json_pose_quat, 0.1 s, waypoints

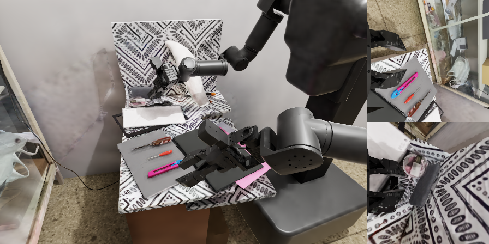R 528 -458 114, 24 -59 -77, -95 -31 -5, 35. L 578 193 202, 61 -37 -70, -43 -90 9, 50. Camera 715 617 708, -26 -77 -58, -95 32 0
{"right": {"position": [0.528, -0.458, 0.114], "rotation": [0.175, 0.759, -0.558, 0.286], "gripper": 0.035}, "left": {"position": [0.578, 0.193, 0.202], "rotation": [0.126, 0.903, -0.190, 0.365], "gripper": 0.050}}

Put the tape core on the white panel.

{"right": {"position": [0.531, -0.468, 0.104], "rotation": [0.184, 0.760, -0.560, 0.275], "gripper": 0.026}, "left": {"position": [0.578, 0.192, 0.202], "rotation": [0.125, 0.903, -0.190, 0.365]}}
